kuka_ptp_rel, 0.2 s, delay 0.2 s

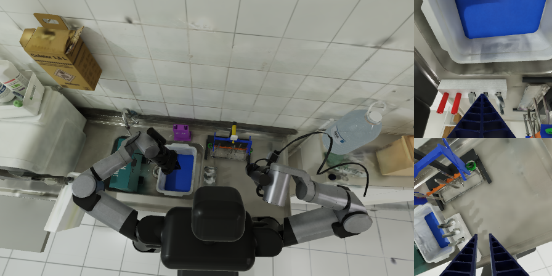R joints -117 -96 54 -137 -122 93 20, 246 -198 423, 36 1 -93, -51 -84 -20, 18. L joints -82 85 -67 -114 122 73 -36, 296 153 269, -14 -37 -92, 98 -19 -8, 0. Camera 53 12 1326, 37 0 -93, 2 -100 1

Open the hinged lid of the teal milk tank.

L: PTP_REL {A1 1.06, A2 0.25, A3 -1.21, A4 -1.24, A5 -5.56, A6 1.11, A7 -0.09}
